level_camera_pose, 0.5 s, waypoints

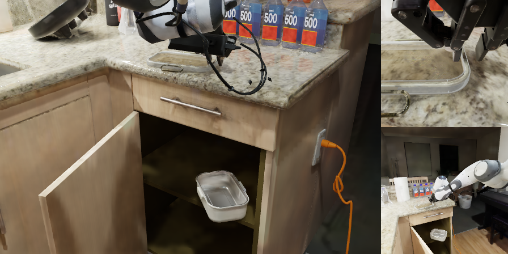R 65 303 1043, 21 80 56, 93 2 -37, 27. Camera 328, 0 43 90, 100 0 0
R516576511521580556593502463027

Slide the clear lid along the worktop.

R517577513523579557593500463026
